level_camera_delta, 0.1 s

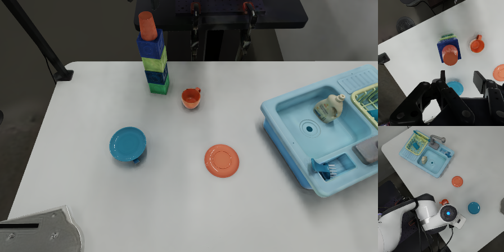R -91 247 414, -6 100 -1, 91 5 -41, 53. Camera 558, 0 89 46, 100 0 0

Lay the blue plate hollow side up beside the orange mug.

R503523465503489525494
